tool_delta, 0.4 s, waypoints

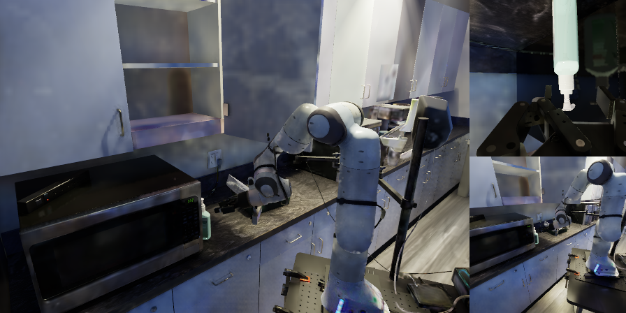R -75 630 1152, -90 39 21, -24 -3 -97, 61. Camera 999, 0 32 95, 100 0 0

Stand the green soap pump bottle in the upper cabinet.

R489497515502490497501
